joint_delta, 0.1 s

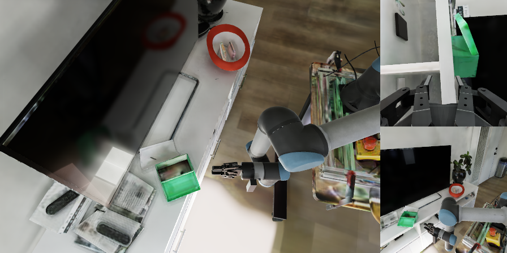R joints -158 5 89 -273 -110 -85, 567 283 179, 100 4 -2, 2 -9 100, 36. Camera 644 595 1215, 4 -45 -89, -100 -6 -2

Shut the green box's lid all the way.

R524468479507576246501
